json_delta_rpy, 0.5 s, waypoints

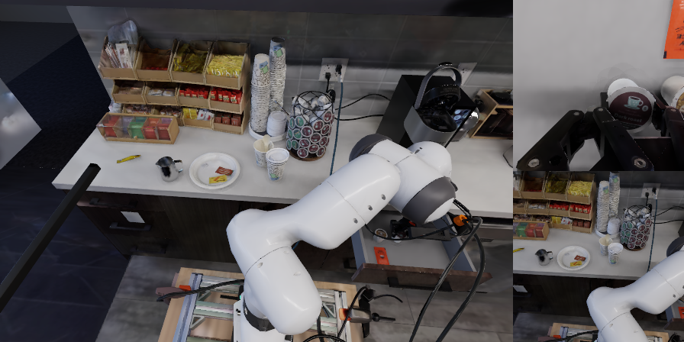R 377 -536 -117, 0 2 -100, -2 100 2, 45. Camera -204 2 852, 67 8 -74, 12 -99 0

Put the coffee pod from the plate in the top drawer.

{"arm": {"position": {"x": 3.2, "y": -9.7, "z": -12.0}, "rotation": {"roll": -1.4, "pitch": -0.5, "yaw": 1.0}, "grip": 0.11}}
